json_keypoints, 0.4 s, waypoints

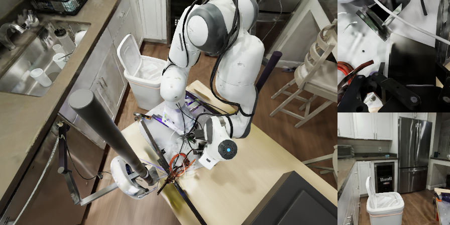R -292 16 -132, 23 -15 -96, -53 -85 1, 88. Camera -369 341 765, 38 -31 -87, -63 -77 0
{"arm": {"points": [-319.7, 34.3, -17.0, -263.4, 61.5, -132.7, -320.1, -29.8, -131.8]}}

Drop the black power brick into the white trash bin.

{"arm": {"points": [-321.4, 35.2, -18.9, -265.1, 64.1, -134.1, -321.9, -27.2, -134.6]}}
